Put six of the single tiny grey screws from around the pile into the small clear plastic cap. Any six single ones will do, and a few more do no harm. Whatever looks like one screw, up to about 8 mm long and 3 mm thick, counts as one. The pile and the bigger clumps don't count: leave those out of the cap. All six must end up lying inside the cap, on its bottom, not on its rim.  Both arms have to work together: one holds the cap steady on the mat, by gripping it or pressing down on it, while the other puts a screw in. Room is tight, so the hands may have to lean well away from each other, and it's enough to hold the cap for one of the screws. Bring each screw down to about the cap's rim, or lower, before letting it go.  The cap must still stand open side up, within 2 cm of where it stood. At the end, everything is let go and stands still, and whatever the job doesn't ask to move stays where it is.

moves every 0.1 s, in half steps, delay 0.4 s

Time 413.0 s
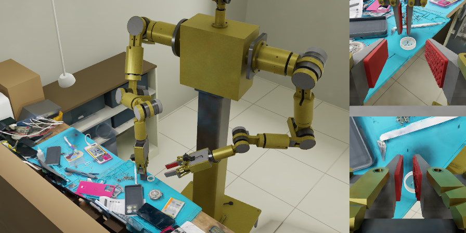C535 R467820587501600501518499598011e443753654 L493810586410542505506501600044e647777599 E500541

R499508503
R500506500
R500504500
hold
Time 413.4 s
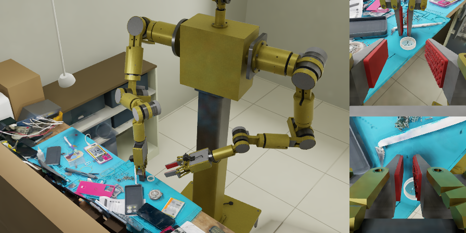C535 R466823587501600501518499598011e442754655 L493810586410542505506501600044e647777599 E500541

hold
hold
hold
hold
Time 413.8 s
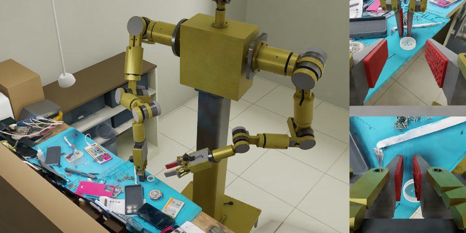C535 R466823587501600501518499598011e442754655 L493810586410542506506501600044e647777599 E500541

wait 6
R500500500
hold
hold
hold
hold
R498500501500500500495
R498500501500500500495
hold
R500502500500498500506
R500500500500500500505
R500500500500500500505
R500500500500500500505
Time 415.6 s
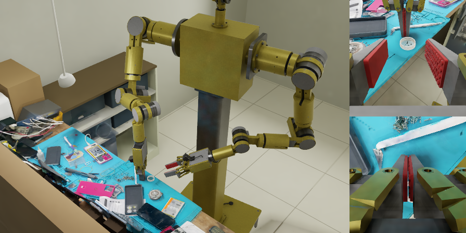C535 R466823587501600501518499598001e442754656 L493810586410542506506501600044e647777599 E500541

R500500500500500500505
R500500500500500500505
R500500500500500500505
R500502500500500500505
R498502501500500500505
R498502501500500500505
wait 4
R500498500
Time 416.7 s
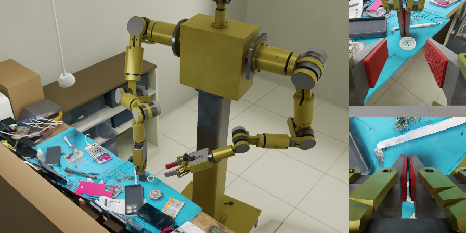C535 R466823587501600501518499598002e442754655 L493810586410542506506501600044e647777599 E500541

R500498500500500500510
R500500500500500500510
R498502501501500502508
R498500501
R501500502
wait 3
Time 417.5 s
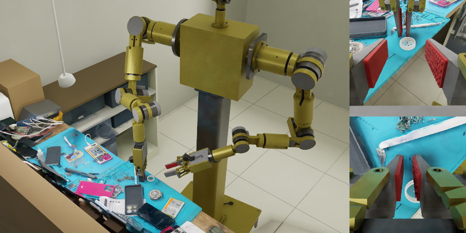C535 R466823586501600500518499598011e442754655 L493810586410542506506501600044e647777599 E500541

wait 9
R500502500500500500496
hold
hold
R495504503
hold
hold
hold
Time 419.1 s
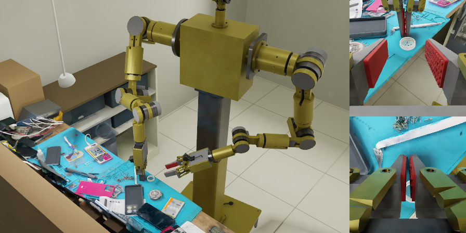C535 R466823587501600501518499598003e442754655 L493810586410542506506501600044e647777599 E500541

R501496502
R501492502
R504484500
R509474499
R533484500
R555498501
R549502502
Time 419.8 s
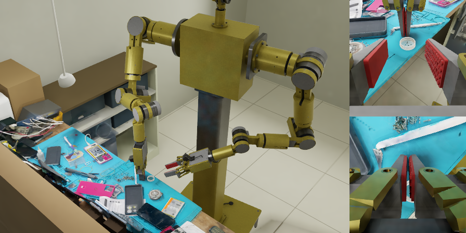C535 R466822588500600502518498598002e443754655 L493810586410542506506501600044e647777599 E500541

R533504503
R517502501
R504500500
hold
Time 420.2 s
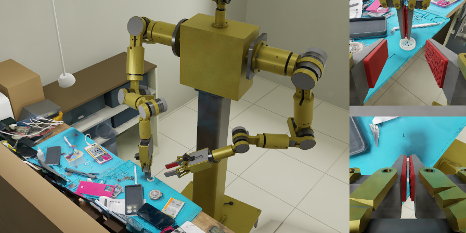C535 R474819587501600501518499598002e446754654 L493810586410542506506501600044e647777599 E500541

hold
R490498499500500500510
R483494499500500500510
R468496499500500500507
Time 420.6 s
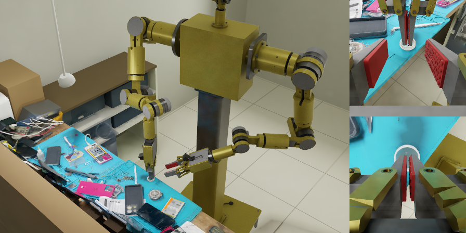C535 R477820588501600501517499598002e448754653 L493810586410542506506501600044e647777599 E500541

R456500497
R463500497
R476500499
R487510499
R496520500
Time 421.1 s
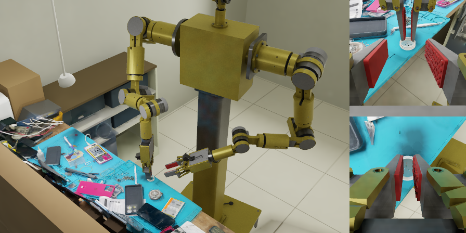C535 R471820588500600502517498598011e446754654 L493810586410542506506501600044e647777599 E500541

R498512501
hold
hold
hold
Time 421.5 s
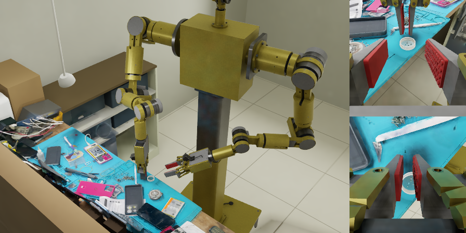C535 R468821587500600501517499598011e443754655 L493810586410542506506501600044e647777599 E500541

R497504499
R493506497
R494506499
R498506501
R500506500
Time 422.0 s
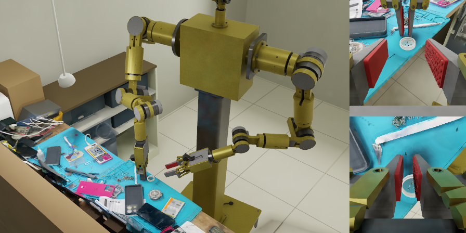C535 R467822587500600501517499598011e443754655 L493810586410542506506501600044e647777599 E500541

hold
hold
hold
hold
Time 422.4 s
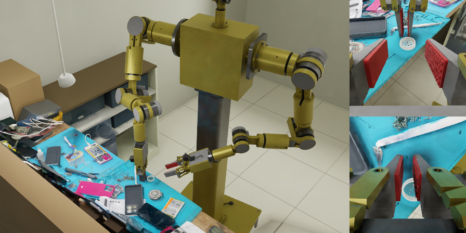C535 R466823587500600501517499598011e443754655 L493810586410542506506501600044e647777599 E500541

hold
R500500500500500500495
R500500500500500500495
hold
R500500500500500500506
R500500500500500500505
R500500500500500500505
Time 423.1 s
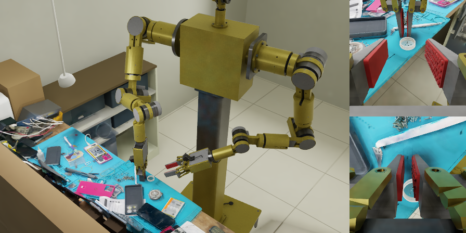C535 R466823587500600501517499598005e443754655 L493810586410542506506501600044e647777599 E500541

R500500500500500500505
R500502500500500500505
R500500500500500500505
R500500500500500500505
R500502500500500500505
R500504500500500500505
R500502500500500500505
R500500500500500500505
R500502500500500500505
R500502500500500500505
R500502500500500500505
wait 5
R499502503
R500502504
R501502506
R500502507
R499502506
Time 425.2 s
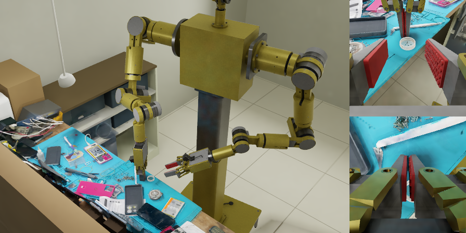C535 R466823587500600501518499598002e443754655 L493810586410542506507501600044e647777599 E500541

R501502506
R502502503
hold
hold
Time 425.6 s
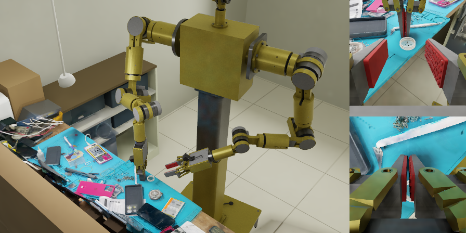C535 R466823587501600500517500598002e442755656 L493810586410542506506501600044e647777599 E500541

hold
R500502504
R500502507
R499502506
R500504507
R500502504
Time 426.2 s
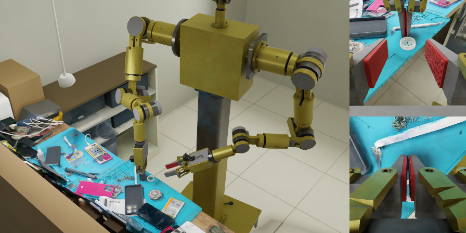C535 R466823587500600500517500599002e442755656 L493810586410542506506501600044e647777599 E500541

hold
hold
hold
R499502503
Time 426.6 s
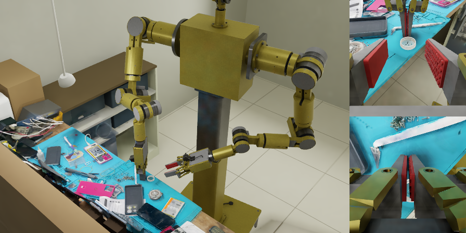C535 R467823588501600500517500599002e442755657 L493810586410542505506501600044e647777600 E500541

hold
R499502503
R499502503
R500504504
R501504506
R501502506
R500502504502502499505
R499504503502502499505
R501504502500500500505
R501502502500500500505
R499502503500500500505
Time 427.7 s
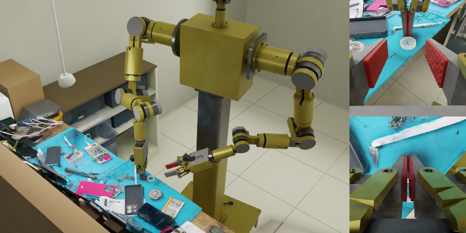C535 R467823588501600500517500599002e442756657 L493810586410542505506501600044e647777600 E500541

R500502504500500500505
R499504503502500499505
R501504502502500499505
R501502502500502500505
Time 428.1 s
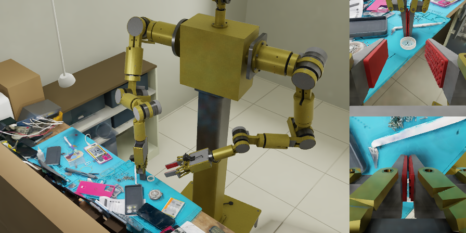C535 R467823588501600499517500599002e442756657 L493810586410542505506501600044e647777600 E500541

R499502503501502502505
R499502503501500502505
R501502502500500500505
R500504504502500499505
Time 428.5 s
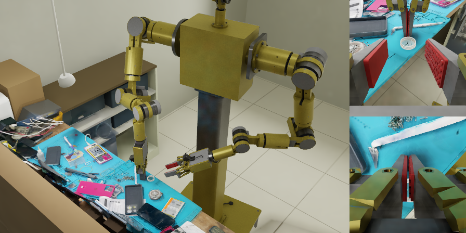C535 R467823588501600500517500598002e442756657 L493810586410542505506501600044e647777600 E500541

R500504504502500499505
R501502502500500500505
R499502503500500500505
R499502503500500500505
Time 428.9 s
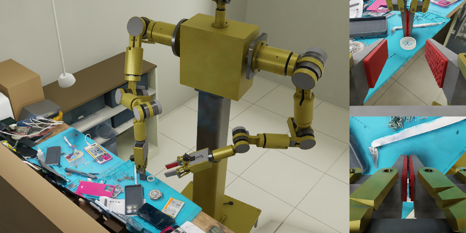C535 R467823588501600500517500599002e442756657 L493810586410542505506501600044e647777600 E500541

R499504503500500500505
R499504503502500499505
R501502502502502499505
R501502502501502502505
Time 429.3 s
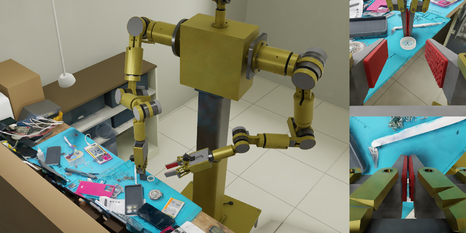C535 R467823588501600499517501599002e442756657 L493810586410542505506501600044e647777600 E500541

R500502504501500502505
R500502504500500500505
R499504503500500500505
R499504503502500499505
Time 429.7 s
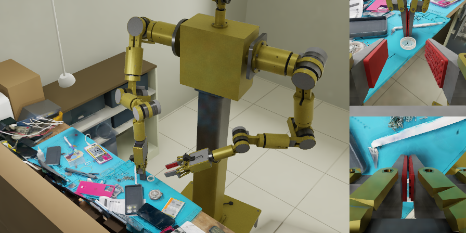C535 R467823588501600500518500598002e442756657 L493810586410542505506501600044e647777600 E500541

R501502502502500499505
R501502502500500500505
R499502503500500500505
R499502503500500500505
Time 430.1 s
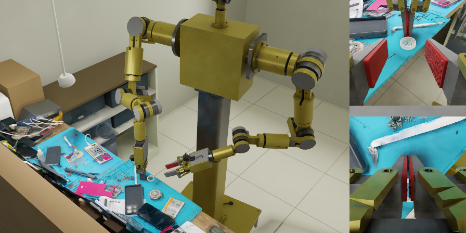C535 R467823588501600500517500598002e442756657 L493810586410542505506501600044e647777599 E500541

R499504503500500500505
R499504503503500501505
R501502502503500501505
R501502502500502500505
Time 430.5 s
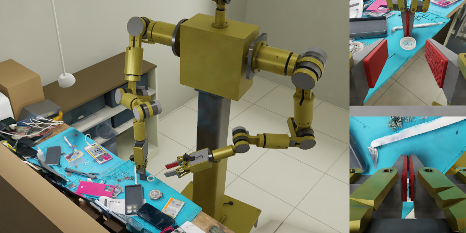C535 R467823589501600499517500599002e442756657 L493810586410542505506501600044e647777599 E500541

R499502503500500500505
R499502503500500500505
R501504502500500500505
R499504503502500499505
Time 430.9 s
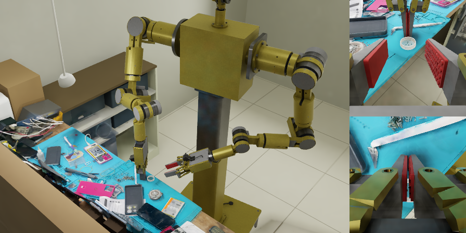C535 R467823589501600500517500598002e442755657 L493810586410542505506501600044e647777599 E500541

R499502503502500499505
R499502503500502500505
R499502503500502500505
R501504502500500500505
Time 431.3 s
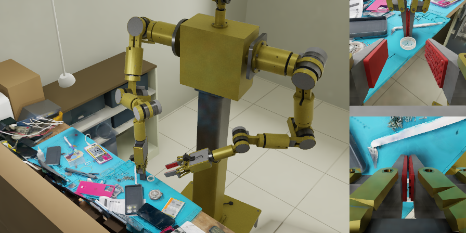C535 R467823589501600500517500599002e442756657 L493810586410542505506501600044e647777600 E500541

R501504502500500500505
R500502504503500501505
R499502503503500501505
R500502500500500500505
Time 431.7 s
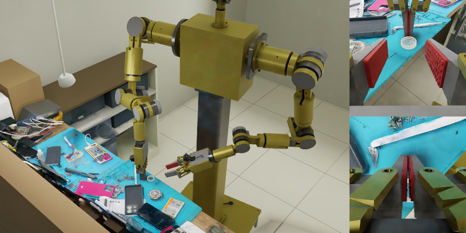C535 R467823589501600500517500599002e442756657 L493810586410542505506501600044e647777600 E500541

R501502502500500500505
R499504503500500500505
R499504503500500500505
R499502503500500500505
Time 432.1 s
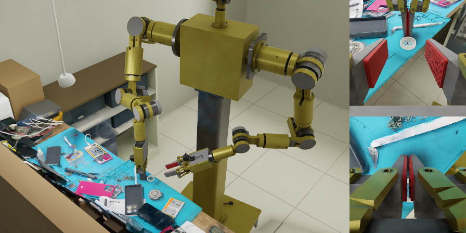C535 R467823588501600500517500598002e442755657 L493810586410542505506501600044e647777600 E500541

R499502503500500500505
R499502503502500499505
R499502503502500499505
R501504502500500500505
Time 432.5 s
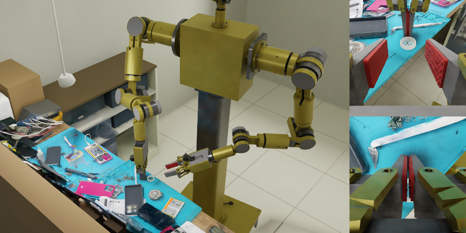C535 R467823589501600500517500598002e442756657 L493810586410542505506501600044e647777600 E500541

R501504502501500502505
R499502503501500502505
R499502503500500500505
R499502503502502499505
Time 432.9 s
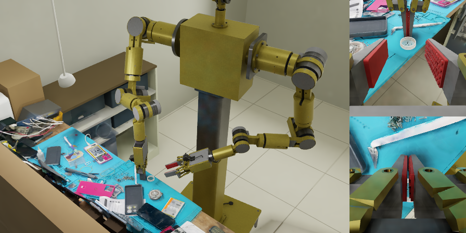C535 R467823589501600500517500599002e442756657 L493810586410542505506501600044e647777600 E500541

R499502503502502499505
R501502502500500500505
R501504502500500500505
R499504503500500500505
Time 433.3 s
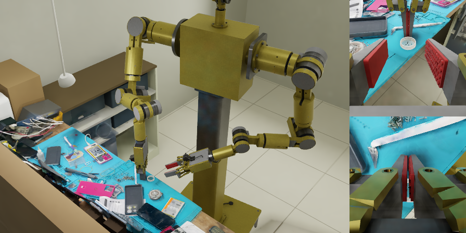C535 R467823588501600500517500598002e442756657 L493810586410542505506501600044e647777600 E500541

R499502503500500500505
R499502503500500500505
R499502503500500500505
R499504503503500501505
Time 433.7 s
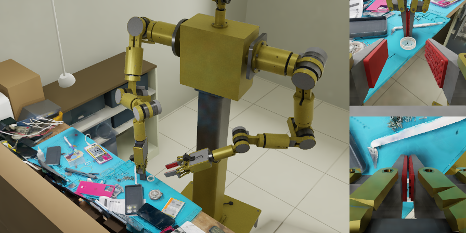C535 R467823589501600500517500598002e442756657 L493810586410542505506501600044e647777600 E500541

R501504502503500501505
R501502502500500500505
R499502503500500500505
R499502503500500500505
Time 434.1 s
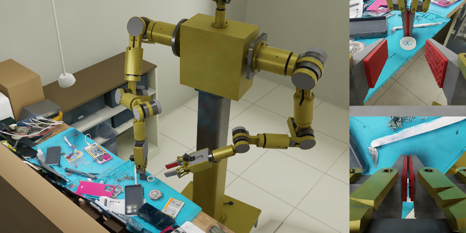C535 R467823589501600499517500599002e442756658 L493810586410542505506501600044e647777600 E500541

R501502502500500500505
R499504503502500499505
R499504503502502499505
R501502502500502500505
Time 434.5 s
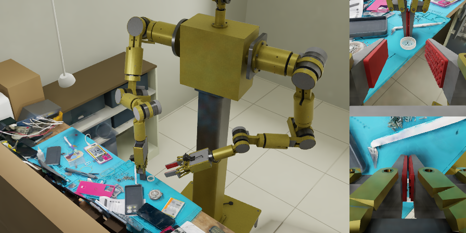C535 R467823589501600500517500599002e442756657 L493810586410542505506501600044e647777600 E500541

R501502502500500500505
R499502503500500500505
R499502503500500500505
R499504503501500502505
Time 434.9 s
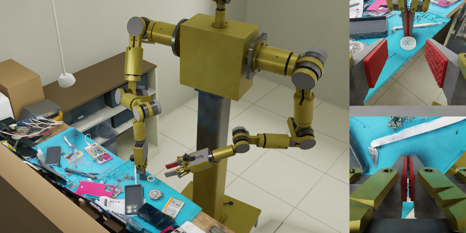C535 R467823588501600500517500598002e442756657 L493810586410542505506501600044e647777600 E500541

R499504503503500501505
R501502502502500499505
R501502502500500500505
R499502503500500500505
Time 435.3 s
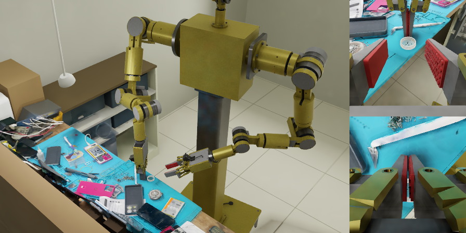C535 R467823589501600499517500598002e442756657 L493810586410542505506501600044e647777600 E500541

R499502503500500500505
R501504502500500500505
R501504502500500500505
R499502503502500499505
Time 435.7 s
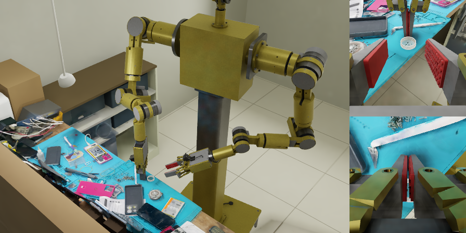C535 R467823589501600500517500599002e442756657 L493810586410542505506501600044e647777600 E500541

R499502503502500499505
R499502503500500500505
R499502503500500500505
R501504502501502502505
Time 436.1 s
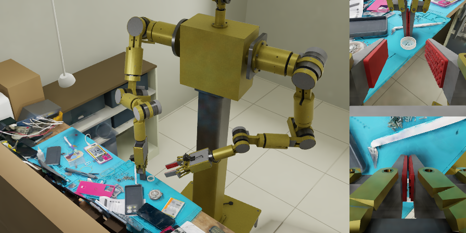C535 R467823588501600500517500599002e442756657 L493810586410542505506501600044e647777600 E500541

R501504502501502502505
R499502503500500500505
R499502503502500499505
R501504502502500499505
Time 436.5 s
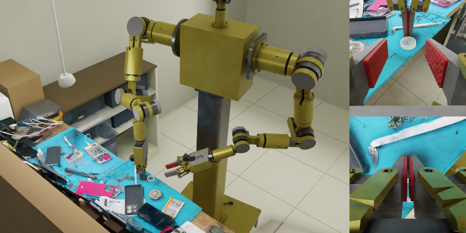C535 R467823589501600500517500599002e442756657 L493810586410542505506501600044e647777600 E500541

R499502503500500500505
R499502503500500500505
R499504503500500500505
R500504504500500500505
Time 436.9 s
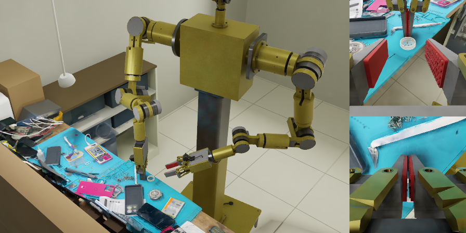C535 R467823588501600500518500598002e442756657 L493810586410542505506501600044e647777599 E500541

R499502503502500499505
R499502503503500501505
R499502503501500502505
R501504502500500500505
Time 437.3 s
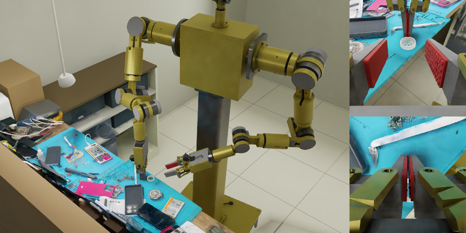C535 R467823589501600499517501598002e442756657 L493810586410542505506501600044e647777599 E500541

R501504502500502500505
R500500500500500500505
R499500498502500499505
R501498497502500499505
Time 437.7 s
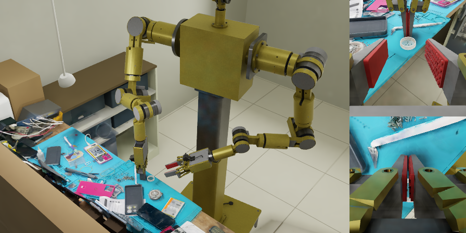C535 R467823589501600500517500599002e442755657 L493810586410542505506501600044e647777599 E500541

R501498497500500500505
R499500498500500500505
R501500497500500500505
R500500500500500500505
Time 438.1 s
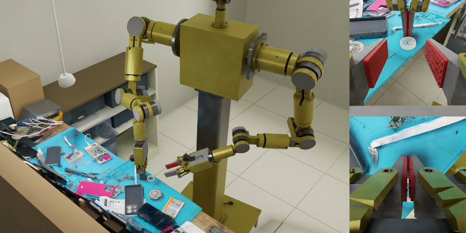C535 R467823588501600500518499598002e442755657 L493810586410542505506501600044e647777599 E500541

R500500500500500500505
R500500500500500500505
R500496500500500500505
R500492500500500500505
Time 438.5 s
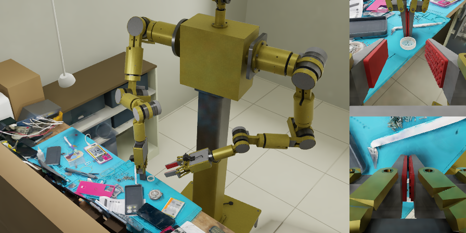C535 R467823588501600501517499598002e442755656 L493810586410542505506501600044e647777599 E500541

R506482499
R511476498
R533486496
R552498493
R546502495
R533502496
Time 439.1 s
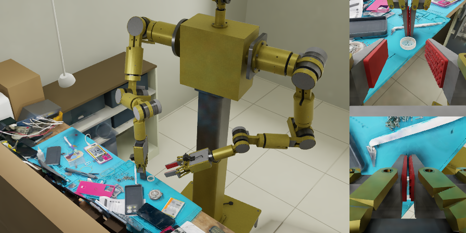C535 R467821589501600502517498598002e443755656 L493810586410542505506501600044e647777599 E500541

R516502499
R504500500
hold
hold
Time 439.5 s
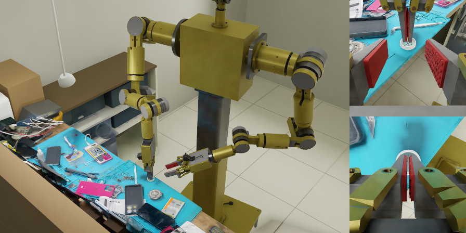C535 R476820588501600501517499598002e448754653 L493810586410542505506501600044e647777599 E500541

R489498502500500500510
R482494502500500500510
R466496502500500500507
R454500502
R462502503
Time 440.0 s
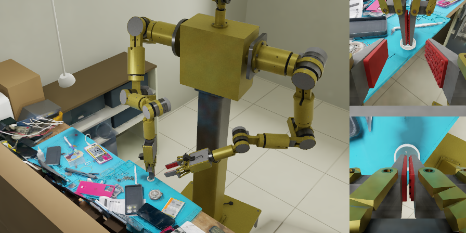C535 R477820588501600501517499599003e448754653 L493810586410542505506501600044e647777599 E500541

R475500501
R488510500
R496520500
R498512501
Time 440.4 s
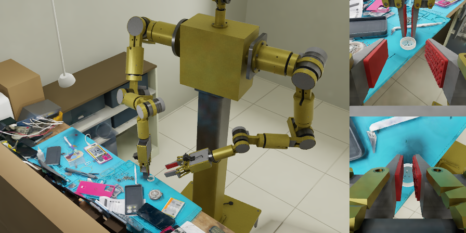C535 R470820589501600502517498599011e444754655 L493810586410542505506501600044e647777599 E500541

hold
hold
hold
R498502504
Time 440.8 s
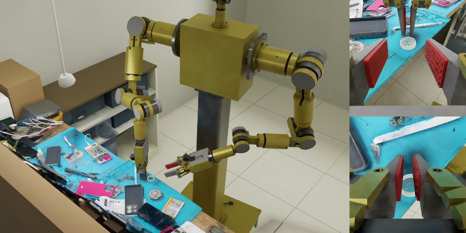C535 R467821588501600501517499598011e442754656 L493810586410542505506501600044e647777599 E500541

R494504506
R495508503
R498508501
R500506500
R500504500
